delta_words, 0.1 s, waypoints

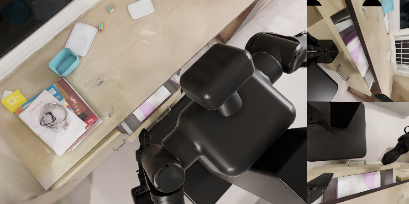R 179 1102 210, -32 90 -30, -68 0 73, 108. L -46 1151 62, -7 53 84, 100 0 9, 0. Camera 1296, 0 98 19, 100 0 0

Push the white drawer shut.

R right 0 tipaway 0 L left 43 up 4 away 44 cw 1
